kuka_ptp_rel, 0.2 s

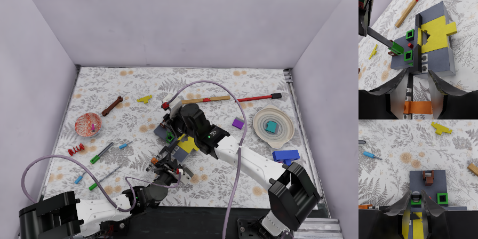R joints 43 102 72 0 -8 -3, 357 64 173, 54 69 -48, 79 -62 -1, 14. L joints -68 81 20 44 -39 23, 235 46 116, 87 -44 -22, -48 -69 -54, 31. Camera -5 10 909, 46 2 -89, 2 -100 0

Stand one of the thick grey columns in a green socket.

R: PTP_REL {A1 -0.05, A2 0.34, A3 -0.14, A4 0.31, A5 -0.14, A6 -0.10}
R: GRIP(0.0)
L: PTP_REL {A1 -0.96, A2 1.04, A3 -0.81, A4 1.80, A5 -1.89, A6 1.78}
L: GRIP(31.4)
